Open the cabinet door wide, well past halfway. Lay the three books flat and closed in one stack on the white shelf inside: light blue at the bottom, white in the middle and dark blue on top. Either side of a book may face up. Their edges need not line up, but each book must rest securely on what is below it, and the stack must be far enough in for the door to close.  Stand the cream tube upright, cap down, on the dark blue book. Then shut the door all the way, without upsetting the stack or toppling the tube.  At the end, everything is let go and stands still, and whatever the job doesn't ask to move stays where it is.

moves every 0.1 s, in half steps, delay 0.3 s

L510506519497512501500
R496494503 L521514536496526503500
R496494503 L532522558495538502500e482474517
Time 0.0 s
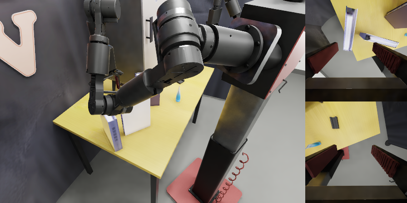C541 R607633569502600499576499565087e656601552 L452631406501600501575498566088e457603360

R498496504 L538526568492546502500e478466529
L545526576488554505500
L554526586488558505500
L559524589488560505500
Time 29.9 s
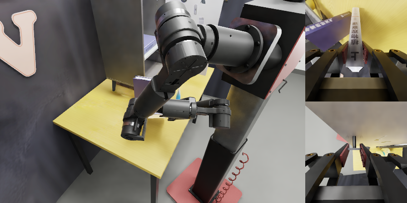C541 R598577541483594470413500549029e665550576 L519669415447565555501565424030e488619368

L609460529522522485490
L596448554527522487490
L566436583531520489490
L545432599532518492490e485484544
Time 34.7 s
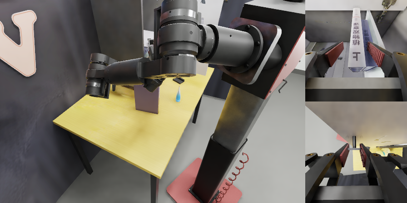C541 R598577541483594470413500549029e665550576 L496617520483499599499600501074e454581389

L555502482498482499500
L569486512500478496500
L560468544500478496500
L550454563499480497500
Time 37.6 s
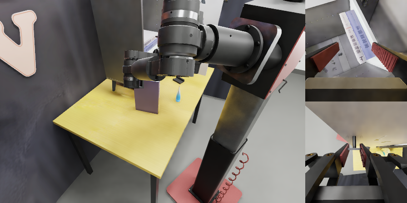C541 R598577541483594470413500550029e665550576 L505619513444528578480587454085e482587411

L504546409446490521500
L503546411447490522500
L504546409447492522500
L507546406446492521500
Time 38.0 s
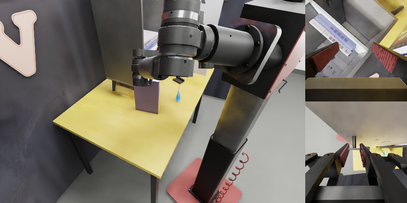C541 R598577541483594470413500550029e665550576 L504629494432545558472557423085e491588414

L510540414452492517500
L514536423460494515500e546504507
L516532436470498513500e537500506
L516524449475500512500
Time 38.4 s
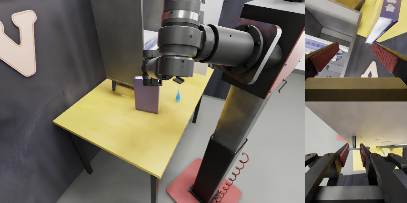C541 R598577541483594470413500550029e665550576 L505637475422552535471519406085e501589417

L510512473487500507500
L504504493
hold
hold
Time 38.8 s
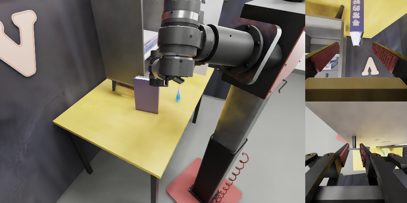C541 R598577541483594470413500550029e665550576 L507642465417551524472500404085e507590417

hold
L500532500499500497495
L497562501498498495495
L496580500498498495488
L494584499497500496492
L494584499497500496489
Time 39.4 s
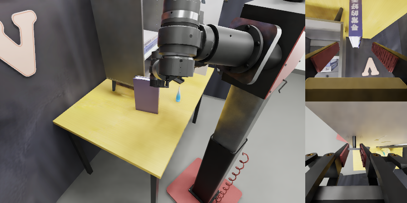C541 R598577541483594470413500550029e665550576 L507649465418553523472500404081e508592416

L493584501497500496494e506512492
L493578501497500496489e508508493
L494570499499500497494
L494542499501500498460
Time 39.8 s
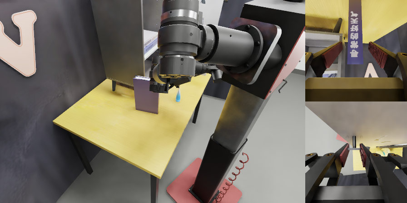C541 R598577541483594470413500550029e665550576 L506666465420555523472499404066e509596413

L495516502500500500460
L497502501500500500460
L499500502500500500466
L500500500500500500466
